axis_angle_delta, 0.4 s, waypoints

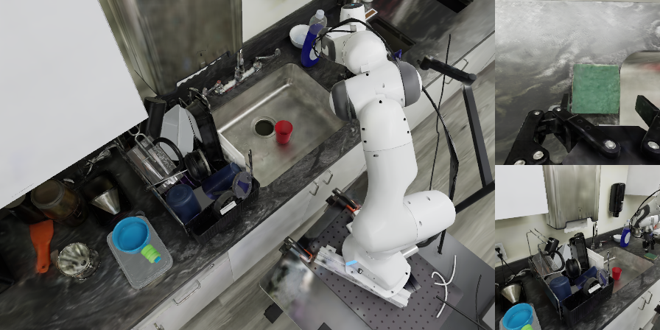R 436 -501 202, -36 4 -93, 9 100 1, 88. Camera 69 466 1367, 32 -32 -89, -70 -71 0

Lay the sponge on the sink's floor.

position: -1.4 -0.2 -3.9; rotation: -0.54 -0.68 0.50 1.4
